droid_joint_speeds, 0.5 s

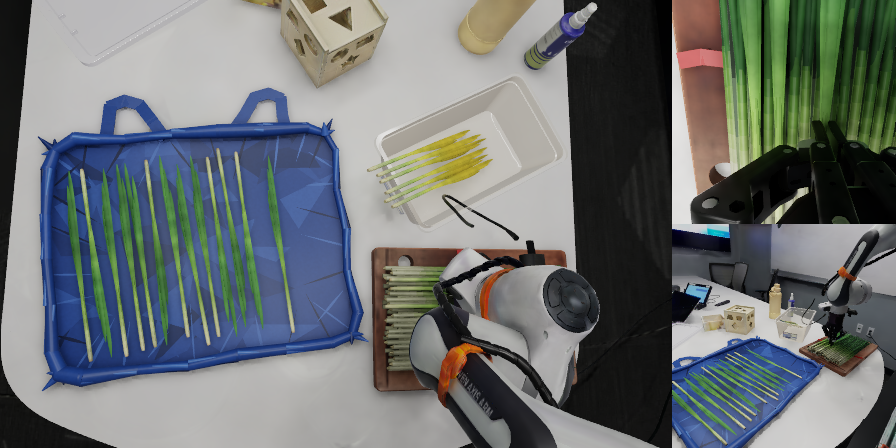R joints -10 12 -6 -147 5 158 -110, 425 -126 63, -2 0 -100, -100 1 2, 6. Camera 435 198 853, 17 -15 -97, -1 -99 15

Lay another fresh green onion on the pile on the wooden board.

[0.00, 0.00, 0.00, 0.00, 0.00, 0.00, 0.00, 1.00]
